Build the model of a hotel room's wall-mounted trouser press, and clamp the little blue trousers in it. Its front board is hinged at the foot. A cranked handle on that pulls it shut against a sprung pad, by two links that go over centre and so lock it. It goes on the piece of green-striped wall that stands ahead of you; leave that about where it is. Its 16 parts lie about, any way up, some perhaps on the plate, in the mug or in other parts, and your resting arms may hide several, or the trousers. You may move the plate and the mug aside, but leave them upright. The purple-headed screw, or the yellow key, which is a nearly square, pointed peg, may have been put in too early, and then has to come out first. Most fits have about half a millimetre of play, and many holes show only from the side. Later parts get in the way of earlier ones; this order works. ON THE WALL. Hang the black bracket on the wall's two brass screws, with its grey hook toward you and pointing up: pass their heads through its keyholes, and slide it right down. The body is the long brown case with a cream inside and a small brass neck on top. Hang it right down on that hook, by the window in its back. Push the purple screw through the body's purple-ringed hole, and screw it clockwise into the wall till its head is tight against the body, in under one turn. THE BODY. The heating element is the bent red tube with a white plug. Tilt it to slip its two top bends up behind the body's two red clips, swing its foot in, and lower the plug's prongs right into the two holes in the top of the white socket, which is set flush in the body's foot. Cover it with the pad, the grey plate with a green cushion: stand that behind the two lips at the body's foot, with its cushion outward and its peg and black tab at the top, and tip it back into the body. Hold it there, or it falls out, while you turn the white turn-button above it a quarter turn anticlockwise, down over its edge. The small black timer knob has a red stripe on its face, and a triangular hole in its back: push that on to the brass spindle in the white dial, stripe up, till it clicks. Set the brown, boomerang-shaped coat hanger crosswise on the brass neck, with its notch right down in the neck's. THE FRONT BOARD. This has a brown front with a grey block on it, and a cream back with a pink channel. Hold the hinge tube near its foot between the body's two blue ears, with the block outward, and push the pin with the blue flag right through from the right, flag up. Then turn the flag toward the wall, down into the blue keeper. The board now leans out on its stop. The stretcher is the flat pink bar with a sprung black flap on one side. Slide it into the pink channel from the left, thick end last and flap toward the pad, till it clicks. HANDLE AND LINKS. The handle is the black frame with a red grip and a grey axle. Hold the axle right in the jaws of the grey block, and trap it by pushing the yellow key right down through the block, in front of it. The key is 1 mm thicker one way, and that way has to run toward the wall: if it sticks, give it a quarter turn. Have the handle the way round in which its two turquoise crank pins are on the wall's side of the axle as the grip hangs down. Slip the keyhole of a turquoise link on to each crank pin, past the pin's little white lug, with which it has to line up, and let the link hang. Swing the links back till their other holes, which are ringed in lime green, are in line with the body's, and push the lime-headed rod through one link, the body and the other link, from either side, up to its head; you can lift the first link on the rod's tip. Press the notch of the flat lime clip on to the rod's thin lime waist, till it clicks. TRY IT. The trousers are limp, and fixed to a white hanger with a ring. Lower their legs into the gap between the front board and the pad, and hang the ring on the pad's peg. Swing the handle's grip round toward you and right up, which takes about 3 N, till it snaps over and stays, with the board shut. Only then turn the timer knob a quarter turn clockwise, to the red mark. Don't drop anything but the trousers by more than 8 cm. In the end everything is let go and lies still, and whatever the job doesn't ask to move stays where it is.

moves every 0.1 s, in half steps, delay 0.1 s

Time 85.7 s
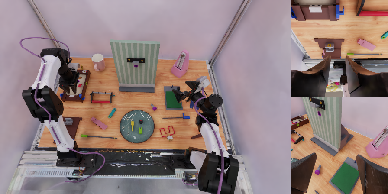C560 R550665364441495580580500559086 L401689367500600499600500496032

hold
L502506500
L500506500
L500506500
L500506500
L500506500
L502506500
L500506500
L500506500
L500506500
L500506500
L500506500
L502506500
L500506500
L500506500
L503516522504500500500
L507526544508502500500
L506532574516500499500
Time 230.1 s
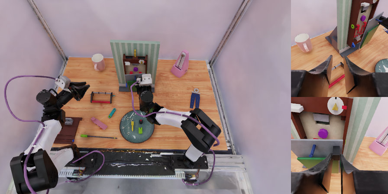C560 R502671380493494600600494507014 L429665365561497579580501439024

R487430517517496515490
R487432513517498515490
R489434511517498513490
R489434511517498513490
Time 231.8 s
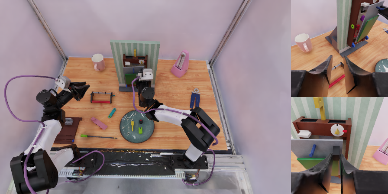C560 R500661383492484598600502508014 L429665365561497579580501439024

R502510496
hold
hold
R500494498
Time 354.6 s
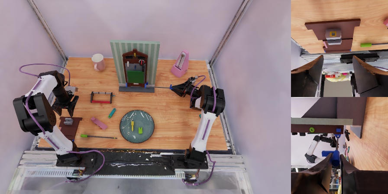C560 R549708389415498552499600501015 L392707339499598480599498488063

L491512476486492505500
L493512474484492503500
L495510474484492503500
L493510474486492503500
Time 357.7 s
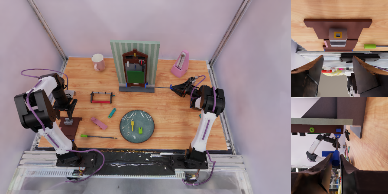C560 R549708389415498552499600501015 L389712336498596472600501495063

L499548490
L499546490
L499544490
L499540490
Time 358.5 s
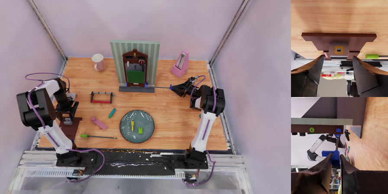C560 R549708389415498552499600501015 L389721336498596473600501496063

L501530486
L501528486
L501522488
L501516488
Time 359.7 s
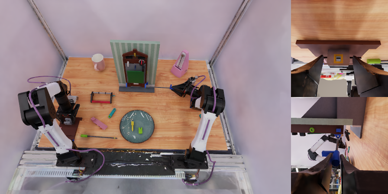C560 R549708389415498552499600501015 L389725334498596471600500495063

hold
hold
L500500500500500502460
L502500500500500502460
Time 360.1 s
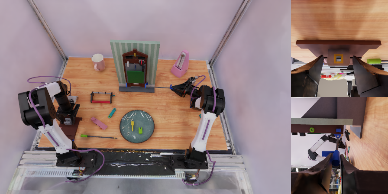C560 R549708389415498552499600501015 L389725334498596471600500495059

L500500500500500502460
L500500500500500502461
L500500500500500502461
L500500500500500502461
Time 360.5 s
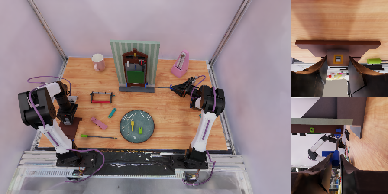C560 R549708389415498552499600501015 L389725334499596471600500495040

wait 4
L498478500
L498456500
L498436500
L498416500
L511396509514502501490
L525384515524504499490
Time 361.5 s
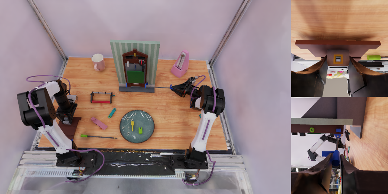C560 R549708389415498552499600501015 L388722334498596471600500495040

L551378519538504496490
L572376528548504493490
L596386533554502491490
L608398536556500491490
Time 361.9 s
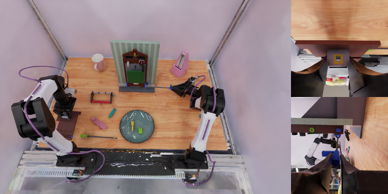C560 R549708389415498552499600501015 L394707337495599489600504491040

L610418534549496489490
L606436532545494489490
L592450531539490490490
L590458531541490490490
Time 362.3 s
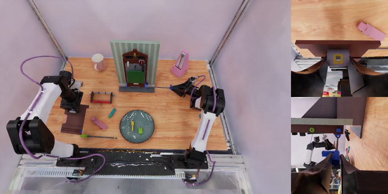C560 R549708389415498552499600501015 L409696340497599512599505489040

L588458535543488490490
L588458537546490491490
L589456543548488493490
L589456547550488493490
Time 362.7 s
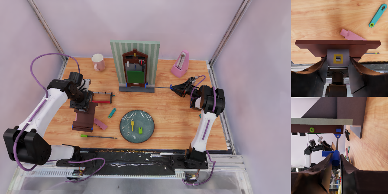C560 R549708389415498552499600501015 L423692342499596527599504489040

L585458547550486493490
L585456551552486491490
L587452553554486491490
L585452553554486491490
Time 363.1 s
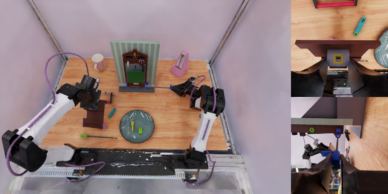C560 R549708389415498552499600501015 L436690345499591542599506490040

L587450555556486491490
L587450557558486491490
L581452555555486489490
L586454559555486489490
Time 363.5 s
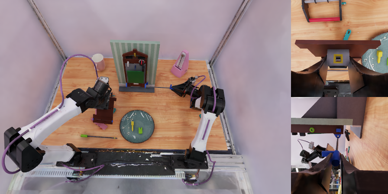C560 R549708389415498552499600501015 L449688348499581559599507491040

L588456561555484489490
L582458559552486491490
L586456559555486489490
L586452561559486487490
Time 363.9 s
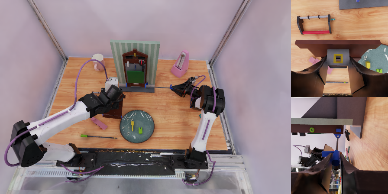C560 R549708389415498552499600501015 L461687352498569572599509493040

L575452556553488487490
L581452557557488485490
L584450561559488485490
L569450554553488485490
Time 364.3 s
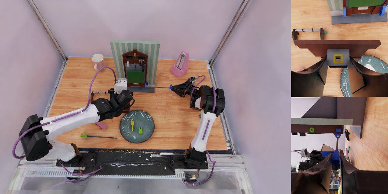C560 R549708389415498552499600501015 L472687357498554584599510496040

L571450556555490485490
L565446558557488485490
L557444553553488485490
L553448551549490483490
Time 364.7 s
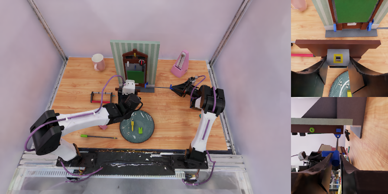C560 R549708389415498552499600501015 L481687363497537593600510499040

L543446548545490481490
L539444546543490482490
L534448540539492482490
L526450529531492484490
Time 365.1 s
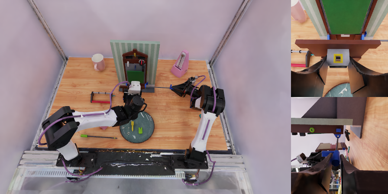C560 R549708389415498552499600501015 L487687368496522598600509503040

L517450525525494485490
L511450523519496485490
L509454526515496485490
L508460528511498487490
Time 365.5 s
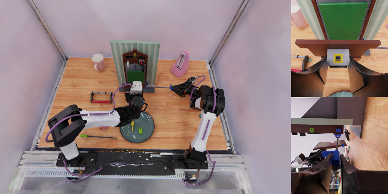C560 R549708389415498552499600501015 L489686371495514599600507505040

L510464529511498487490
L508462530509498487490
L512458527511498485490
L515456521511500485490
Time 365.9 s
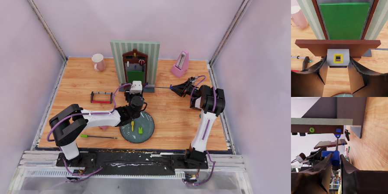C560 R549708389415498552499600501015 L488687372493514599600508506040

L517454519511502485490
L519454519511502485490
L519454519511502485490
L517458517509500485490
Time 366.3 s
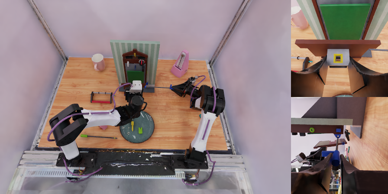C560 R549708389415498552499600501015 L488686373493513599600507506040

L511470511507500490490
L504486506504500496490
hold
L500504500
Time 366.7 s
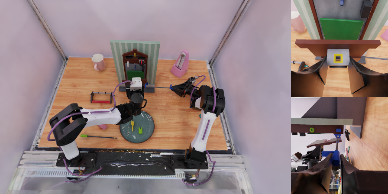C560 R549708389415498552499600501015 L490680375494509599600500506040

L500506500
L500506498
L498504498
hold
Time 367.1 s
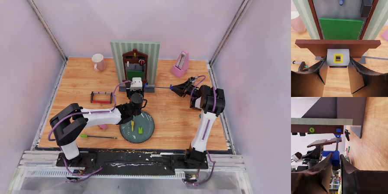C560 R549708389415498552499600501015 L490681375494509599600501506040

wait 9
L498502506
L499502514498500500490
L501502518
L503502522
L507498520
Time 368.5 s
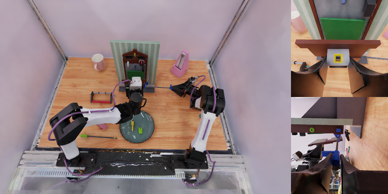C560 R549708389415498552499600501015 L489682376493510599600502506040

L511496521500500496490
L511494521
L511492519
L511494515
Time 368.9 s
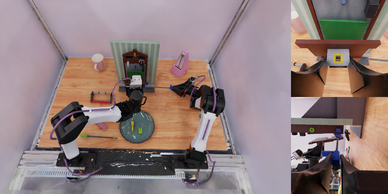C560 R549708389415498552499600501015 L489682379493511599600503507040

L511494509
L510494507
L510492507
L510492507
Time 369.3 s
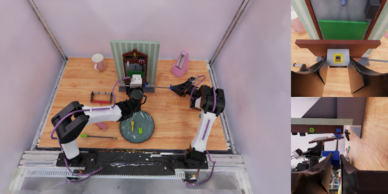C560 R549708389415498552499600501015 L489682379493511599600503507040

L508492506
L504496504
hold
hold
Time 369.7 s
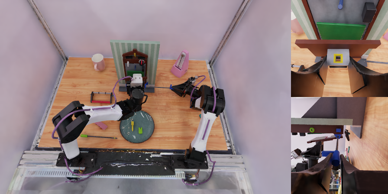C560 R549708389415498552499600501015 L490681380493511599600502506040

hold
hold
L506498498498502498490
L512496497
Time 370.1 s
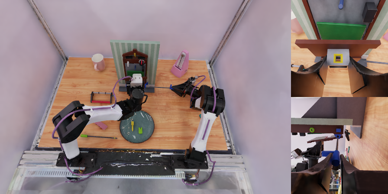C560 R549708389415498552499600501015 L490682380493511599600501507040

L508496500498506500490
L502498504500508500490
L500502504500510502490
L498502504500512502490
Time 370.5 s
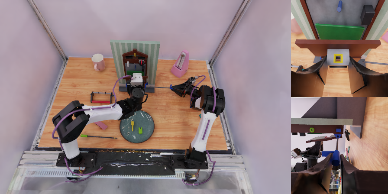C560 R549708389415498552499600501015 L491681381494511599600500506040

L498500502500514502490
L498500500500516502490
L498498500502514500490
L498494500502510500490
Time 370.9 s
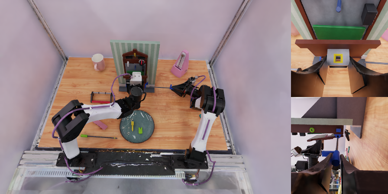C560 R549708389415498552499600501015 L491682383499513599600501501040

L498488500504506500490
L498486500504506500490
L498486500504504500490
L496486498
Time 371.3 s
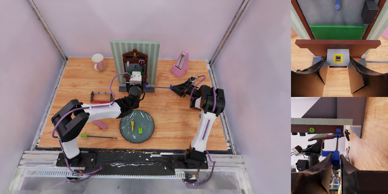C560 R549708389415498552499600501015 L491683384501514599600501499040

L498484496
L498484496
L498484496
L498486496
L498486496
L498486496
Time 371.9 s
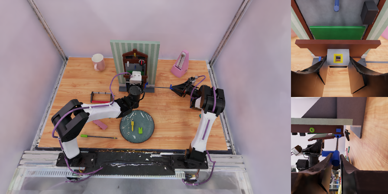C560 R549708389415498552499600501015 L491683384502513599600502498040

L496488494
L498488496
L498488496
L498490498
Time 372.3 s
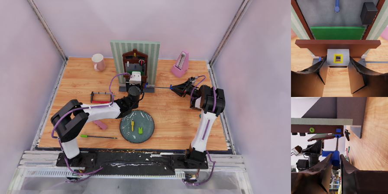C560 R549708389415498552499600501015 L491682384503512599600501497040

L498496498
hold
L500504498
L500504498
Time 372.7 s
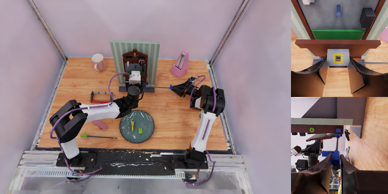C560 R549708389415498552499600501015 L490681383503511599600501497040

L500504498
L500504500
L500504500
L500504500
L500504500
L500504500
L500504500
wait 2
R494498502
R488498505500498500490
R488498505
R486496507
R480496509500496498490
R480496509
R482494509
R488492509
R492488508
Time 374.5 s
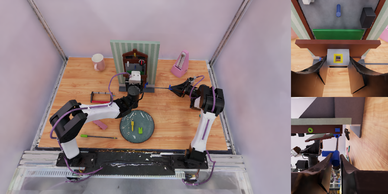C560 R547709389414500551498600498015 L490681383503512599600501497040

R493488510506500498490
R493488510506500498490
R492486508506500498490
R494486508506498498490
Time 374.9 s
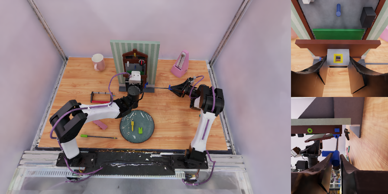C560 R547710389414500551499600498015 L490681383503512599600501497040

R498486506506500498490
R500486506
R502490502
R500490500
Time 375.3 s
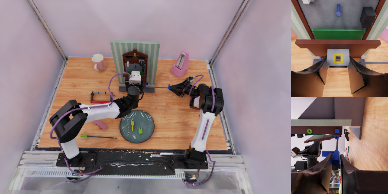C560 R546709390414500551499600499015 L490681383503512599600501497040

R500490500
R500494500
hold
hold
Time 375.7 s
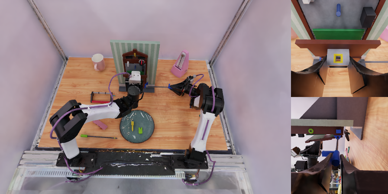C560 R546708390414500551500600501015 L490681383503512599600501497040

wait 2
R496502498
R492502498
R486502499
R482502499
R482502497
R484502497
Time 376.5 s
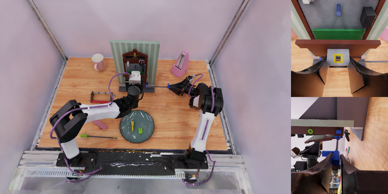C560 R544708390414499551500600501015 L490681383503512599600501497040

R484502497
R484502495
R484504495
R482504495
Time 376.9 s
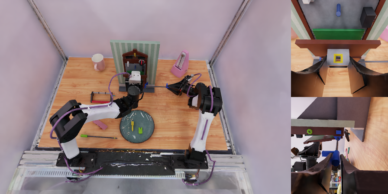C560 R542708391414499550500600502015 L490681383503512599600501497040

R486504495
R492504494
R498504494
R498504494496502502490
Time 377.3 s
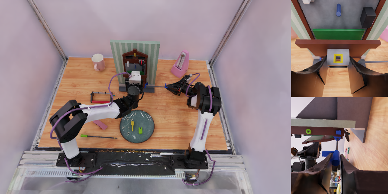C560 R540708391413499550500600502015 L490681383503512599600501497040

R500502496
R500502496
hold
hold
